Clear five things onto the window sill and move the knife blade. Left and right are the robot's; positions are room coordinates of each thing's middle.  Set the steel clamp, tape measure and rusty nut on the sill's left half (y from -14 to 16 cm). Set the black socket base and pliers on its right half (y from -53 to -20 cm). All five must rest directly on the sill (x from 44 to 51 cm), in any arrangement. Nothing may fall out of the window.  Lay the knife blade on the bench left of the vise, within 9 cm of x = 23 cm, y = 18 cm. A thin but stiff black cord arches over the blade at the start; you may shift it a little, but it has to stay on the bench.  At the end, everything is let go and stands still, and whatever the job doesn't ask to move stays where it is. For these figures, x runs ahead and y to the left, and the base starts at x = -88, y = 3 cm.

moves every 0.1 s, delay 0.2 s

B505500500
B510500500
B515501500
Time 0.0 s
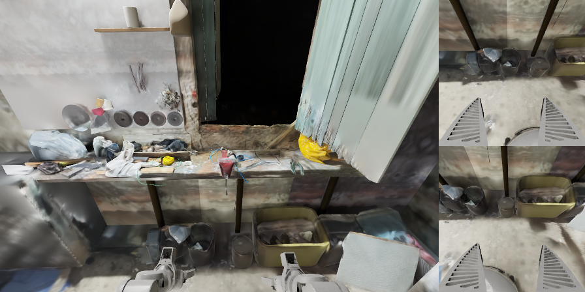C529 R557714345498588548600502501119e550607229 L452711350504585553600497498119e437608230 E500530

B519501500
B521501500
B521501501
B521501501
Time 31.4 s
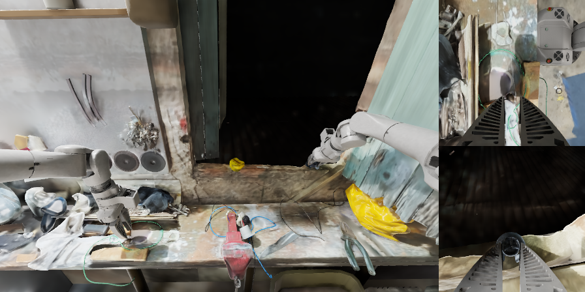C529 R622628440509579561599500484034e605552309 L410657363505600500501500400030e396521295 E500530

R500500500500500500511 L498523501
L500523500
R499492496 L501519499
R499485492 L503514499
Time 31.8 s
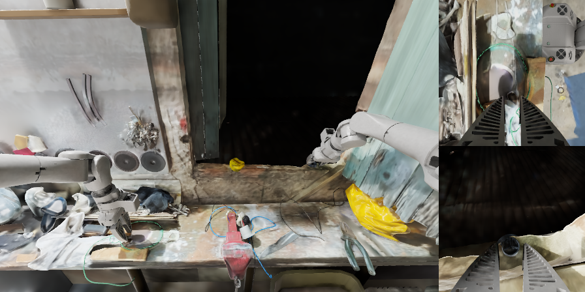C529 R622628440509579561599500484049e606552308 L408665364504600500502500400030e397523297 E500530

R499481487 L503512499
R500481483 L503512499
R500480472 L503507498
R501479463 L503502498
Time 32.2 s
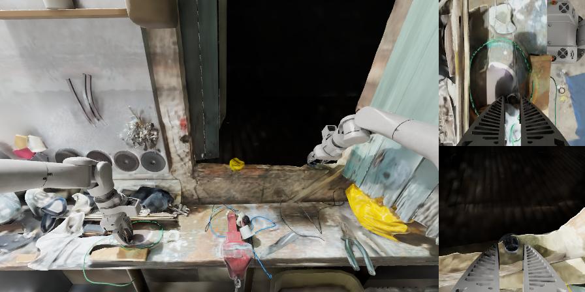C529 R620622436509579561599501484049e612551304 L408670364504600500501500400030e399526299 E500530

R504485467 L503500499
R505490475 L503500499
R502494487 L503500499500500499494
R502497496 L502500500500501499494
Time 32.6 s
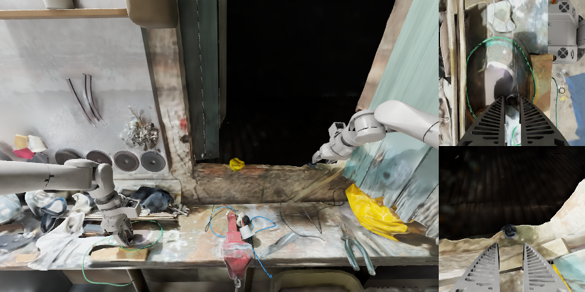C529 R620615424509579561599501484049e621550295 L408670364504600500502500400030e399527300 E500530

R501498500 L501500500500500500488
R500497500 L500500500500500500488
R500497500 L501500499500500500489
R500498500 L501500500500500500490
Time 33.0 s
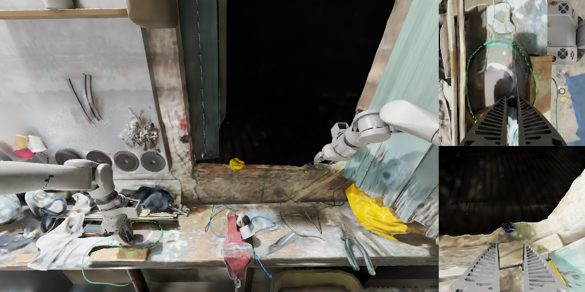C529 R620615423510579561599500484049e623550293 L409671364505600500501500400019e399527300 E500530

L500500500500500500494
L500500500500500500494
L500500500500500500494
L500500500500500500504
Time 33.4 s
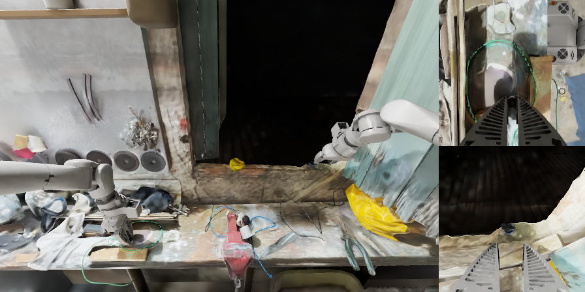C529 R620615423510579561599500484049e623550293 L409671364505600500501500400018e400527300 E500530

L507497500
L514495500
L513481500
L507468501
L501466502
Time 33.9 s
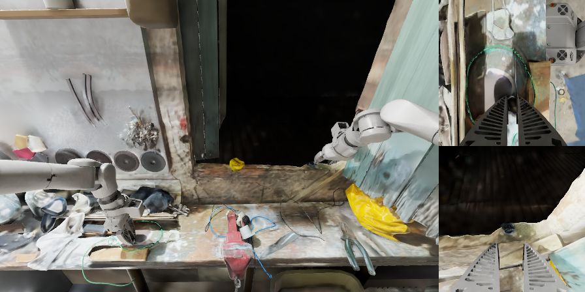C529 R620615423510579561599500484049e623550293 L413668363505600499501499400018e399525299 E500530

L499470503
L497483502
L497493502
L497499500
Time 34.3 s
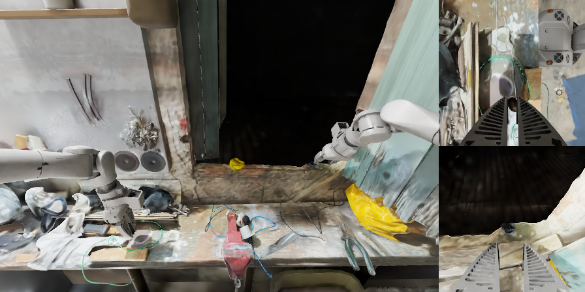C529 R620615423510579561599500484049e623550293 L414657364506600500501500400018e397520296 E500530

L497499499e497503497
L497500499
L497502497
L498500499
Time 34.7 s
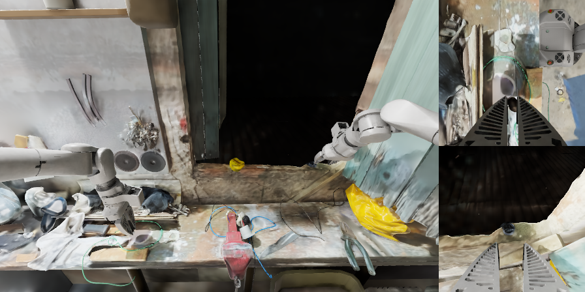C529 R620615423510579561599500484049e623550293 L414657364505600500501500400018e396520296 E500530

L499498502
hold
hold
hold
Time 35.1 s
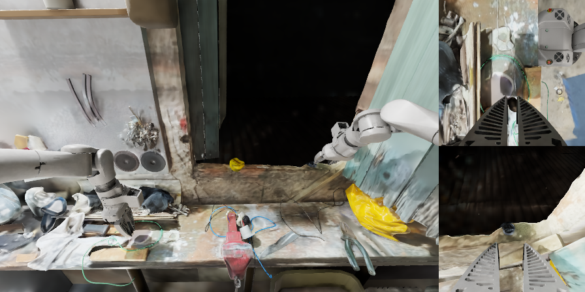C529 R620615423510579561599500484049e623550293 L414657364505600500501500400018e396520295 E500530

hold
R500504490498501501500 L503490503501499499500
R501509479495501501500 L506480505501497499500
R503518462491501501506 L511464511502494498500
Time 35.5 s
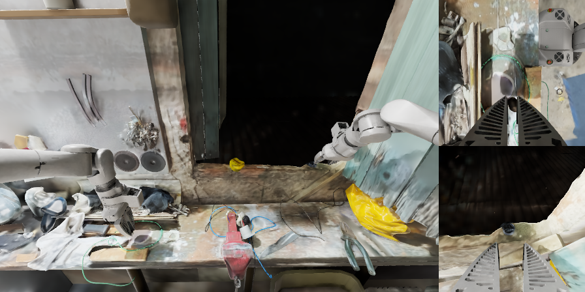C529 R620615422509579560599501484049e624550292 L414656364505600500501500400018e396519295 E500530

R503524450488502502506 L516454515503493497500
R505528442487502503508 L521452521504490496500
R505529439486502502506 L526454523505487494500
R507532437485502502507e508504482 L536465530507482493500
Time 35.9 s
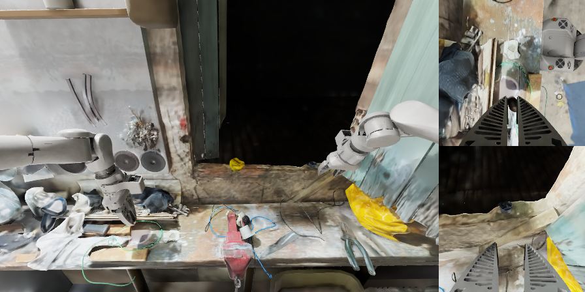C529 R620623404507588548598502482057e627550287 L419640369508600504512503401018e395515293 E500530

R506533438485502502505 L544474536508477492500
R511540447488502502505 L548486536508475491500
R514543458491501501500 L548495534508474491500
R518546469494501500500 L548501532507474491500
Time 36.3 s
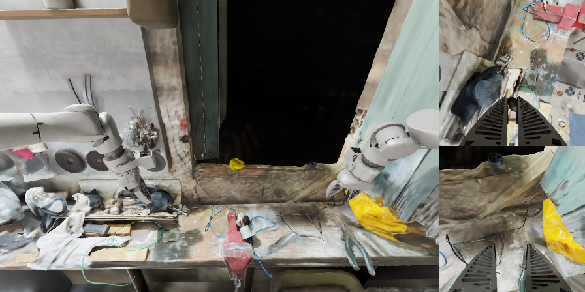C529 R623636381505595530598502479064e630551281 L437627385517596521543511410018e397513295 E500530

R521547478496501500500 L548503531506475491500
R518538485 L547504531506475491500
R512529488 L548505531506474491500
R506516494 L551504533507473490500e521535521
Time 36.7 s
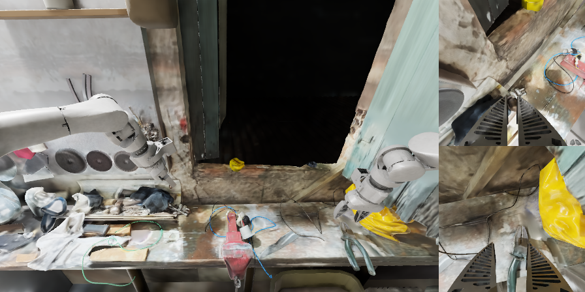C529 R630652373505597525598501478065e631554277 L456623401520590540574513434018e401519301 E500530

R504507496 L556500538508471489500e527538523
R502502499 L555502540508472489500e534536525
R501502499 L552505541507475490500e541531526
R501502499 L542507538505483492500
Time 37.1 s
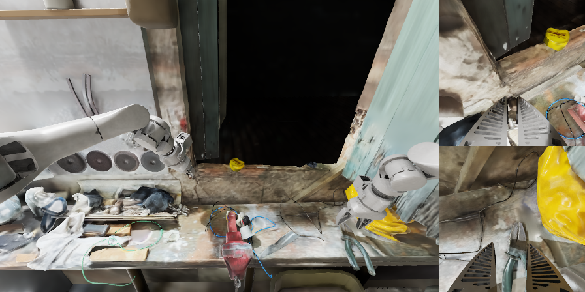C529 R631656371505597525598501478065e631555276 L473622417513582556594508467018e411530309 E500530

R501502499e498505501 L532506538503489494500
R501501499e498505501 L523506538503491496500
R501504496 L520505537502493497500
R501500500 L514506525502496498500
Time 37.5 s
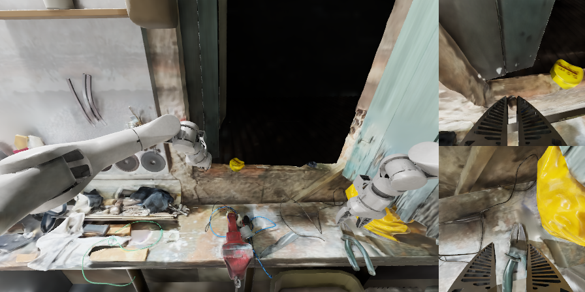C529 R631656371505597524598501478065e631556276 L486625432508578562599502486018e425536317 E500530

R500498502 L509507515502498499500
R500498502 L504510506
R500498501 L501512502
L500507501
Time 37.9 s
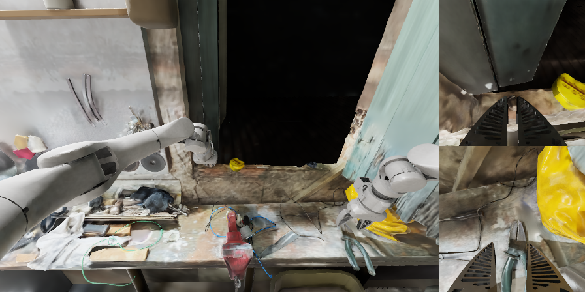C529 R631656371505597525598501478065e631556275 L490628439507577564599500489018e435537320 E500530

L500503501
hold
hold
hold
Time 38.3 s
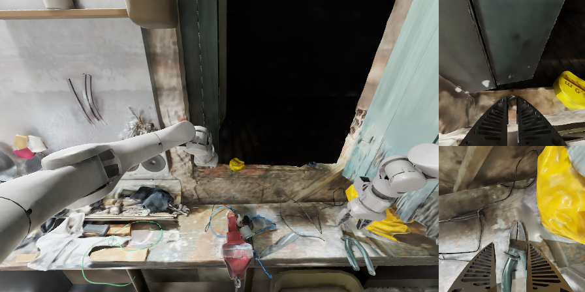C529 R631656371505597524598500478065e631556275 L490630439507576564599500490018e436538320 E500530

hold
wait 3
R504509500 L499500500500500500514
R509518500499501501500 L499500500500500500512
R509522500 L499500500500500500508
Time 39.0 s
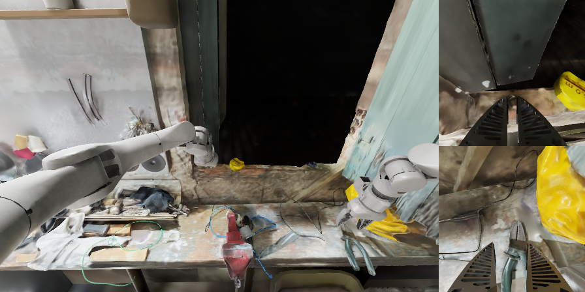C529 R632657371505597525598500478065e630557276 L490630439507576564599500490022e436538320 E500530

R507522499
R503519498 L499492496
R501517499 L499485492
R500516499 L501481485
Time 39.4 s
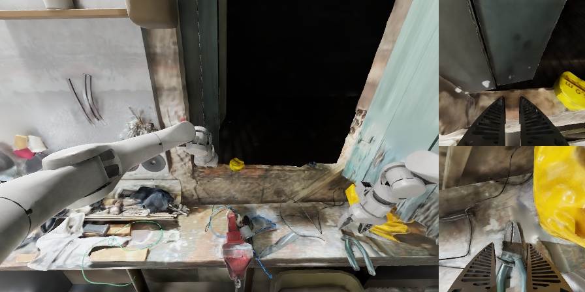C529 R635665371505597524597501477065e628559277 L489629439506576564600500490029e434538320 E500530

R500515499 L500481481
R500510499 L499481471
R500505499 L499481462
R500502499 L499486467
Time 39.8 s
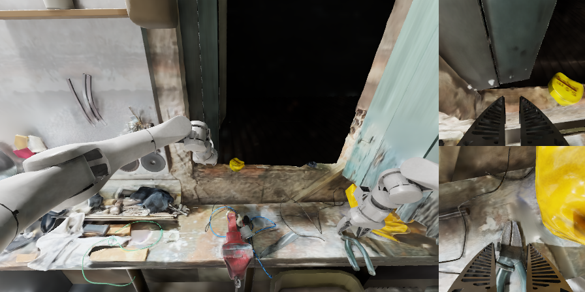C529 R636669371505597524597501477065e627561278 L489621432506576565600500490029e427538318 E500530

R500502499 L499490477
R500502499500501500460e498505498 L499494488e492493497
R500501500500501500460e498505499 L500497495e497493500
R499504496499500500460 L501494501
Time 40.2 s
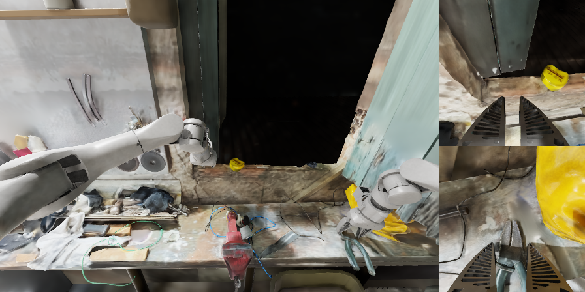C529 R636669372505597524597501476045e627562278 L488618422506577564599501490029e420538314 E500530

R500503496499499499460 L503496500
R500503496499499499460 L503498499
R500503496499500500460 L503498499
R500503496 L502498500
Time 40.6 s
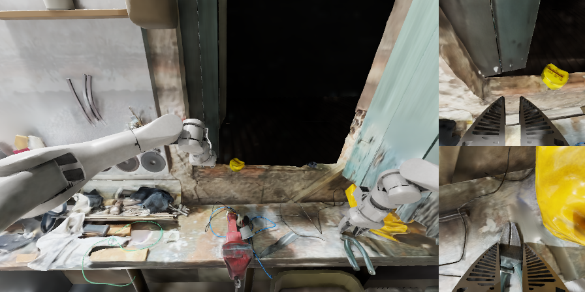C529 R636669372505597525597501477044e627562278 L488617422506576564599500490029e419537314 E500530

R500503496
R498496496
R496489496
R491479498
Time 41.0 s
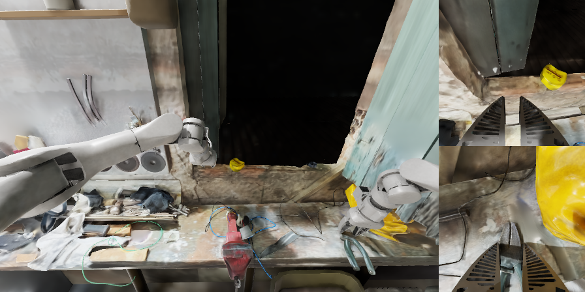C529 R636669372505597524597501476044e627562278 L489616422507576564599500490029e419537314 E500530

R488471503 Le501488502
R488472505 Le501485503
R490474506 L499494504
R494483506
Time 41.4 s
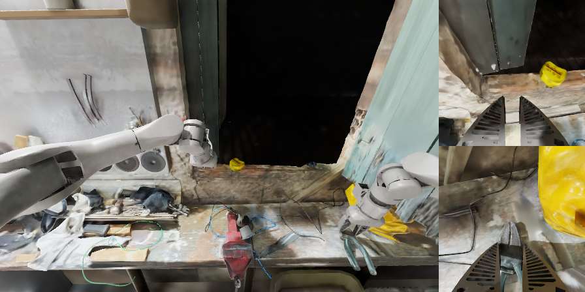C529 R631662370505597522597501476044e629560276 L489616422507576564599500490029e420535315 E500530

R499490506 L499504498
R500493505 L499503498
R500493505
R500493505
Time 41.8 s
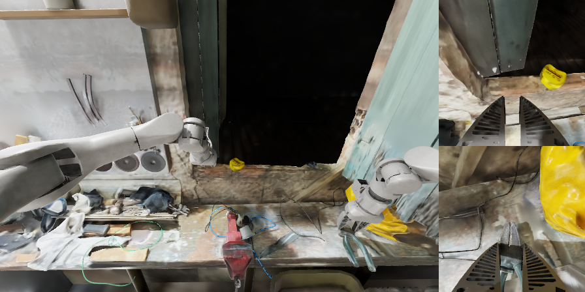C529 R630659370505597522597500476044e629559276 L489616422506576564599500490029e419534315 E500530

R499494505
R500496503
R500498502
hold
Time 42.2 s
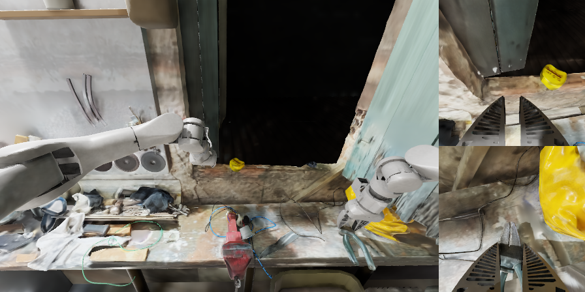C529 R630658371505597523597501476044e629558276 L489616422507576564599500490029e419533315 E500530

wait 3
R494490500500498499490 L498503498498505502500
R488480500501497499490 L495506496497511505500
R477465504502492498490 L486509494497518510500
R473457505502488497490 L482510493496524512500
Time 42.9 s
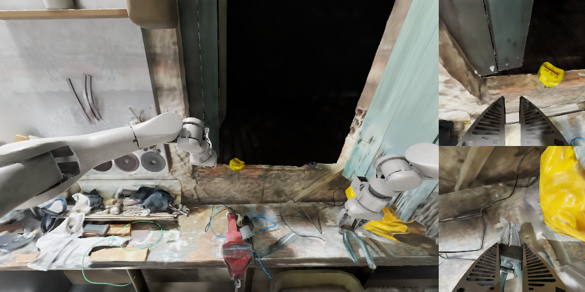C529 R627654371505597524598500479044e630557276 L489618420510578562598502482029e419531315 E500530

R465458514504478495490 L480511491495527513500
R464464522506471493490 L478510491495527514500
R460470524506468493490 L479510490495526514495
R460474524506468493490 L481508491495526513495
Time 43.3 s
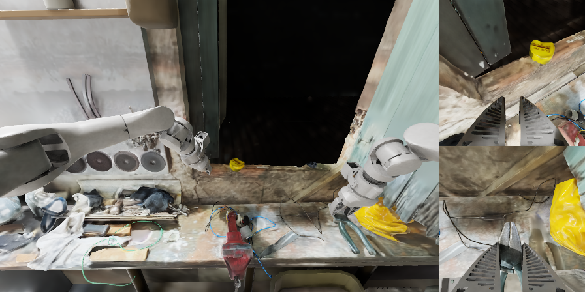C529 R615638376505595530600493506044e630553278 L484624416518584551583515446029e418524315 E500530

R460475524505468493490 L483507492495527513495
R459475525505469493490 L484506493495527512500
R458477530506468493490 L487503495496527511500
R457475537507467493490 L487504496497527512500
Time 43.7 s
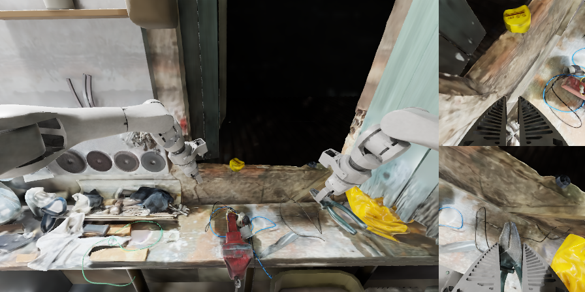C529 R601628385499592538586481548044e628551284 L476631410519592535551521417023e422516316 E500530

R457475550507468493490 L488505496497527512500
R456475559507468493490 L489506495496528512500
R461481566507473495490 L488510495496528512495
R466489568506477496490 L488515494496528512495e517511507
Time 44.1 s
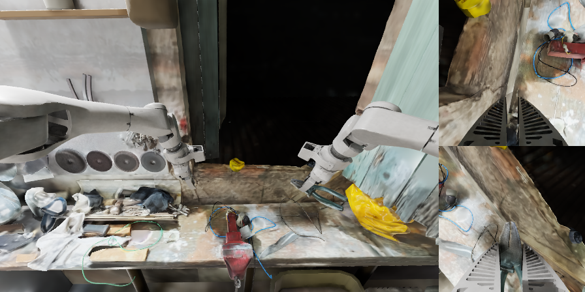C529 R586623402491590543555469578044e623548293 L470635405513597521511520403023e429513318 E500530

R469497566505479495490 L489529493496523509500e514521507
R468499565504480495490 L490544490496517507500
R473502556503484496490 L491540492498511505500
R476506548503487497490 L496530495499507503500
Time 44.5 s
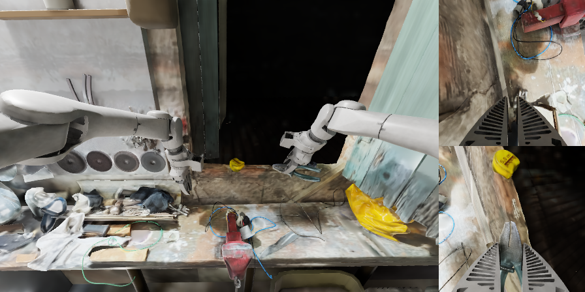C529 R576621428484588545528460587044e609546307 L465645402505599513476514404018e435517320 E500530

R485512528501492498490 L497516499500503502500
R491515512500496499490 L498506501
R497518502 L498501503
R499520498 L498500502
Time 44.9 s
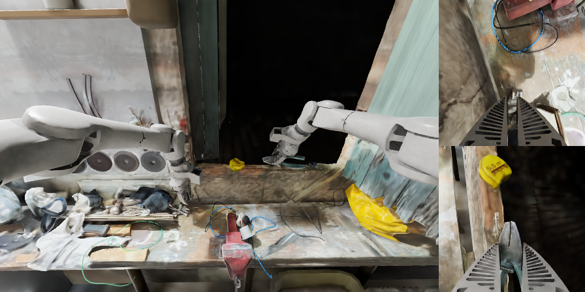C529 R570623442480587546517457589044e592548317 L464653400504599511470511405018e438522322 E500530

R500514498 L499500502
R501508497 L498500502
R501505498 L498500502
R501505498e497504500
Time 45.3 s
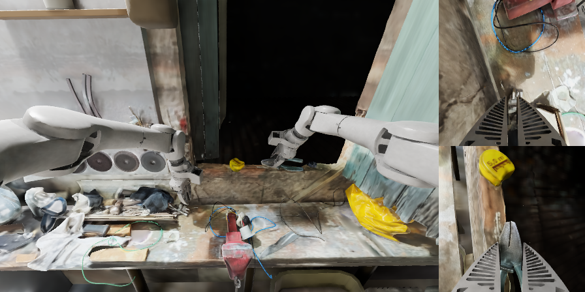C529 R569626442480587545517457589044e589550318 L464653401503599511470512405018e438522322 E500530

R502505498
R500506496
R500502498
hold
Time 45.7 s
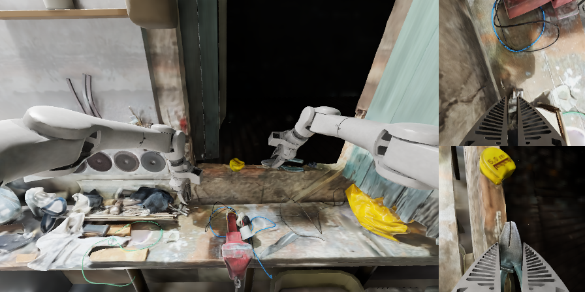C529 R570627442480587545516457589044e589550317 L464653401503599511470512405018e438522322 E500530

hold
hold
hold
hold
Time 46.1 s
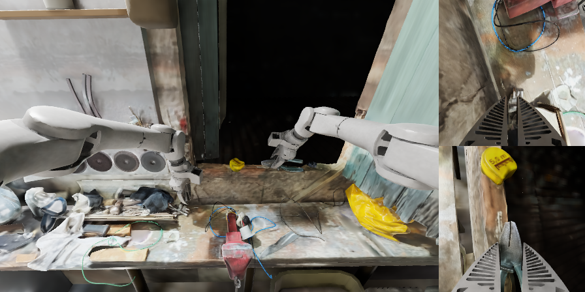C529 R569628441480587545516457589044e589550317 L464653401503599511470512405018e438522322 E500530

R500500500500500500521 L500509500498500500500
R500500500500500500521 L500518500496501501500
R500500500500500500520 L503524497495502501500
R500500500500500500505 L504525497496502501500
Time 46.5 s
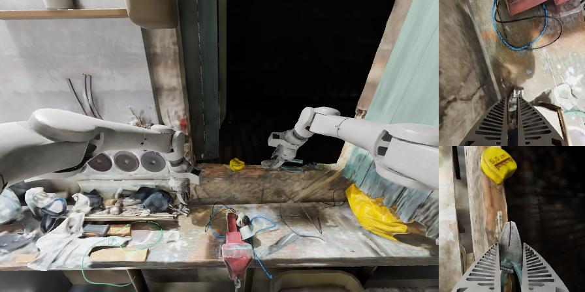C529 R570628441481587545516457589060e589550317 L463656402502600509471510405018e442526322 E500530

R501493497 L504521496497502500500
R502485495 L505516496
R504478492 L504513497
R504474489 L503512497
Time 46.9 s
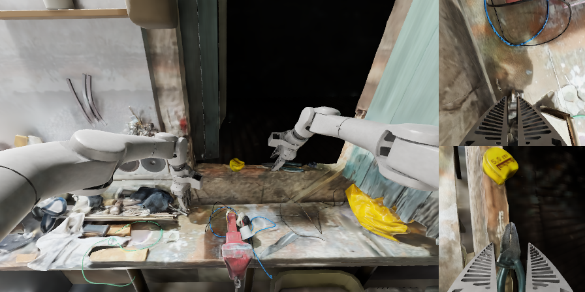C529 R570626440481588544515458589064e593550316 L463664402502600506469506405018e450535323 E500530

R505473478 L503508497
R506472470 L503503497
R507477474 L503500498
R506482481 L503500498
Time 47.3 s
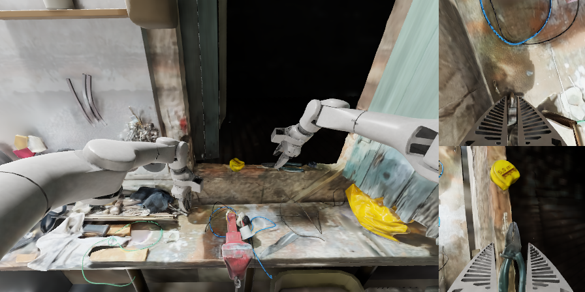C529 R571617431481587545515458589064e604546311 L463667402502600506469506405018e454539323 E500530

R502489490 L502499499500500500491
R501494497 L502499499500500500491
R499496501 L500499501500500500490
R498496501 L500500500500500500492
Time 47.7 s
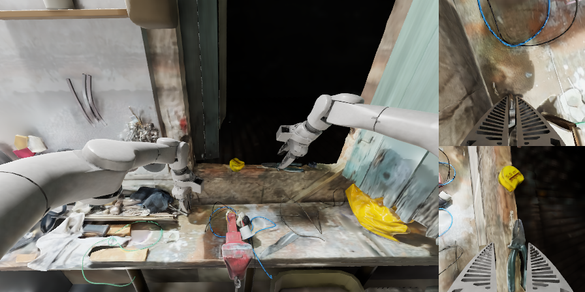C529 R573614426481587545516458589064e612544307 L464667401502600505469506405008e453538323 E500530

R498496501 L502501498500500500493
R497497501 L501500499500500500495
R498498500 L500500500500500500495e504501500
R499498500
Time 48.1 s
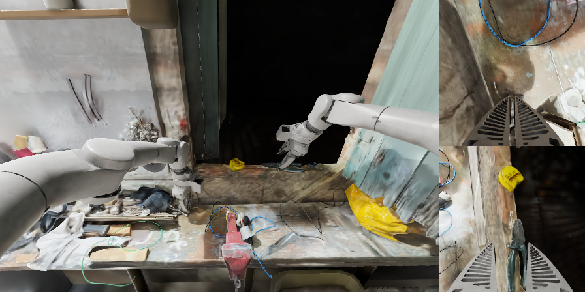C529 R573613426481587545516458589064e612544307 L464667401502600506469506405007e453538323 E500530

hold
hold
hold
hold
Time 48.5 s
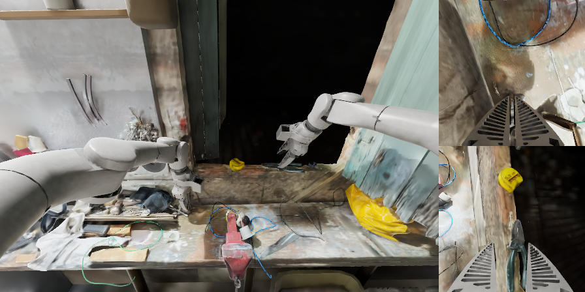C529 R572613427481587545516457589064e612544307 L464667401502600506469506405007e454538323 E500530

hold
hold
hold
hold
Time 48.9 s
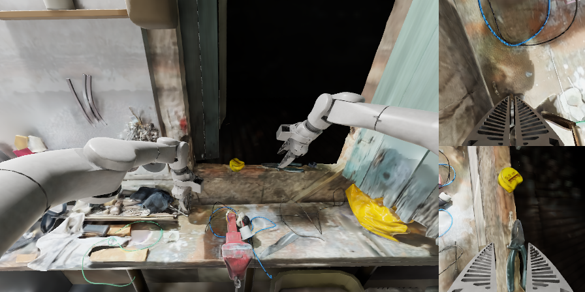C529 R573613426481587545516457589064e612544307 L463667401502600505469506405007e454538323 E500530

L504495503
L507490506
L509479504
L509472501e487474503
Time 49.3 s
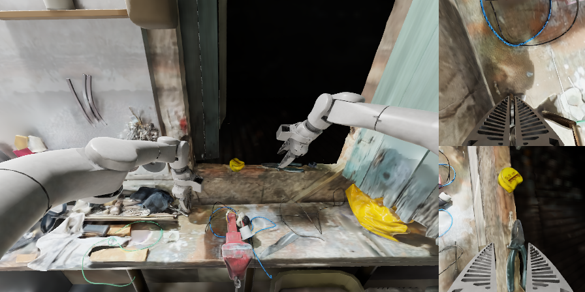C529 R573613426481587545516457589064e612544307 L464665403501600506469506405007e454536323 E500530

L504469503
L502471504
L501483502
L499493501
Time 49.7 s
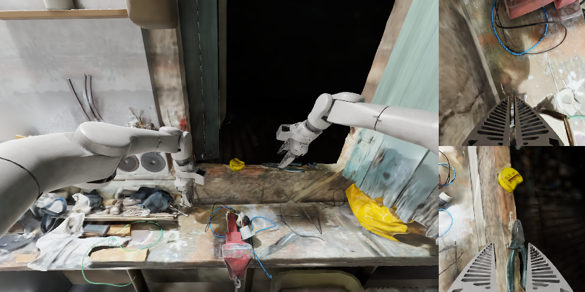C529 R573613426481587545516457589064e612544307 L468655403502600505469506405007e452530323 E500530

hold
hold
hold
hold
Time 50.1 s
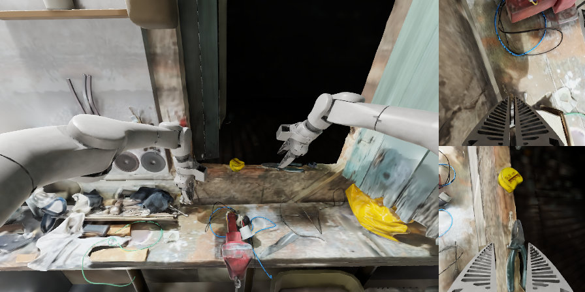C529 R573613426481587545516457589064e612544306 L467653403502600506469506405007e450526323 E500530

R500506489497497498500 L501489501
R500511478495493496500 L503478503501500499493
R502519460492487492496 L507462506502501499493
R502525447490483490500 L509450509503501499493
R502527441488481489493 L520447513508501497493
R503528439487481489500 L530450515511501496493
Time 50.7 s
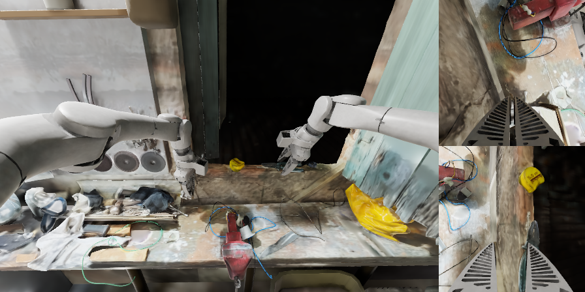C529 R572620411482593532497467594060e615543304 L470640404502600507468507406007e447518322 E500530

R502528439488480489495 L544461517515501494493
R502529439488480489500 L555471520519502493493
R502534445489483490500 L558480519519502493493
R502538454491486492500e502499497 L557484521519502493493
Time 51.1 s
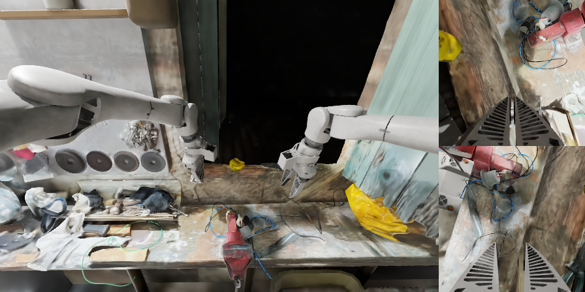C529 R573632386492599510466487593053e618543301 L487625411510596528468530410007e442507320 E500530

R501546464494490495500e501502498 L542494528514502495493e508515505
R498543480498494498500 L529503533508502497493e518524508
R499537486499497498500 L516510538505500499493
R501533485498498498500 L514510538503501499493
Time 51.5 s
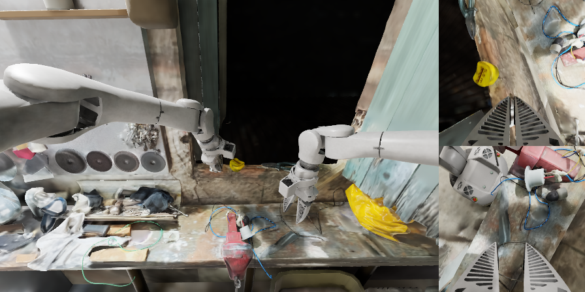C529 R573648372498600502453498588053e619544300 L504621424518587546469550419007e444508321 E500530

R501520492 L511511526
R502510496e498494503 L508514513
R502504498e499490504 L505514504
R500497505 L503513501
